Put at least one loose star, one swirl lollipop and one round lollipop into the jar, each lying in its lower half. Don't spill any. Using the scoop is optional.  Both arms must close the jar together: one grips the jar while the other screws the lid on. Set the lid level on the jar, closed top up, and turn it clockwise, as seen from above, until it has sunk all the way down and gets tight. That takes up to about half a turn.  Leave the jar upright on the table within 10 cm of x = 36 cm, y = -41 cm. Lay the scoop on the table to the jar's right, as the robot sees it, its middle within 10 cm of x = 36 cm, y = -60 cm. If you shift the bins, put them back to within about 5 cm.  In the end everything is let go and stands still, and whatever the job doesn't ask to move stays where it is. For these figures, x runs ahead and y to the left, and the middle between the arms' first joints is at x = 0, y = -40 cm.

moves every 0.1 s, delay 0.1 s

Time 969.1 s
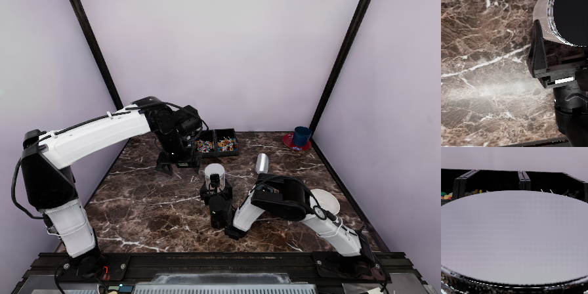C540 R492653377490503600599496510085 L467615354513599510599488496094

R497505499 L500494500502498497500
R496502499 L500496500
R496502499
R496502499501499501514
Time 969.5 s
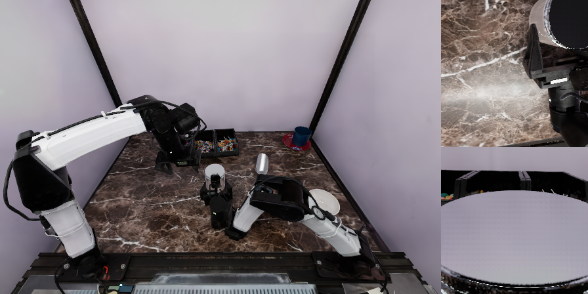C540 R492654377490502599599497510085 L467613354515598512599485497094

R496502499501499501509
R496502499500499501509
R496500499
R496497500
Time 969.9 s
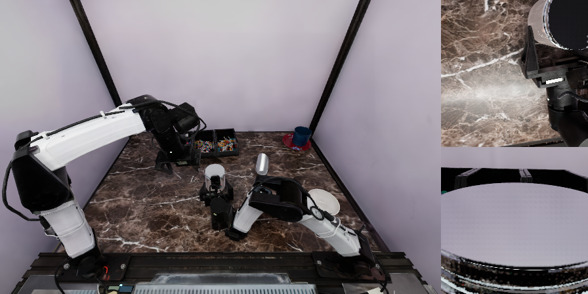C540 R492655377490502599599496510093 L467613354516598513599485497094

R497497500
R497497500
R498497500
R500496486
R502495472
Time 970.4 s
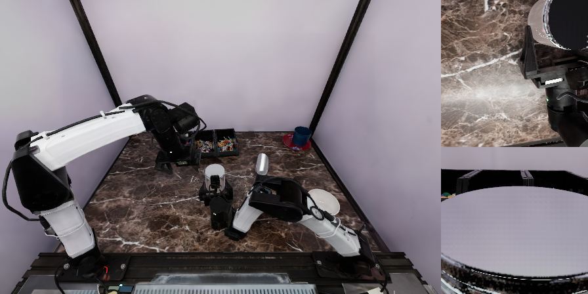C540 R491655377489502599599497511093 L467613354516598513599485497094

R502495473
R507492470
R511487475501503500500
R515485477501504500500
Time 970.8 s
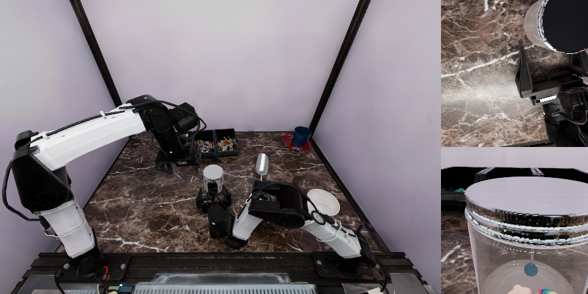C540 R489656368485502599599497515093 L467613354516598513599485497094

R513484481501504501500
R512482484501504501500
R512480489501505501500
R513480490501505502500
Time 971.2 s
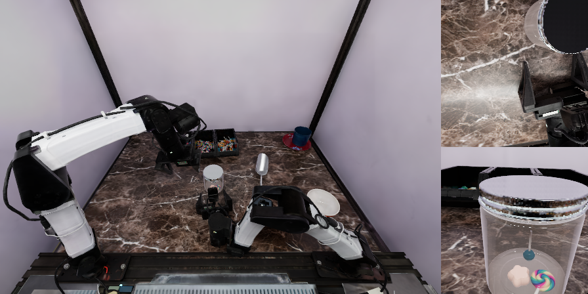C540 R490655362485502599599496515093 L467613355515598512599485497094

R512481491500504502500
R512482491500504501500
R511483492500503501500
R511485492500503501500
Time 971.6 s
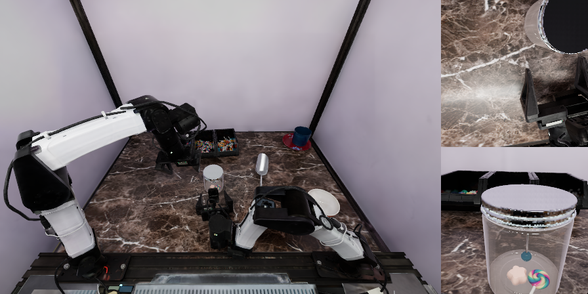C540 R490652360486502599599497514093 L468614355515598512599485497094

R511488493500503500500
R511490495500503500500
R511491498500503500500
R510491499500503500500
